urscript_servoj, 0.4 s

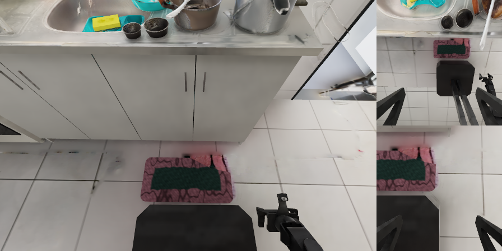R joints 25 11 -4 -69 -9 8 14, 265 -306 -421, 50 0 -86, 0 -100 0, 99. L joints 137 -25 -134 62 133 22 -90, 649 256 373, 10 0 -99, 0 -100 0, 99. Torso joints 81. Base. Camera 219 24 345, 50 1 -86, 1 -100 -1
servoj([0.4421, 0.1969, -0.0701, -1.1964, -0.1615, 0.1356, 0.2453]) # right
rq_move(2) # right
servoj([2.3958, -0.4369, -2.3453, 1.0867, 2.3222, 0.3896, -1.5641]) # left
rq_move(3) # left
set_torso([0.081])
set_base([0.000, 0.000, 0.0000])

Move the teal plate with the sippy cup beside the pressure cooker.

rq_move(4) # right
set_base([0.019, -0.006, 0.0000])
